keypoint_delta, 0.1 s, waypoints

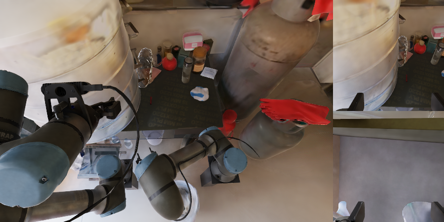R -158 1220 359, -43 1 90, 90 -10 43, 87. L -197 429 269, -6 62 78, 100 1 8, 88. Camera 1600, 0 87 48, 100 0 0

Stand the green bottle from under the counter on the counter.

R482517514486493486489492500 L500501500500499500500499500
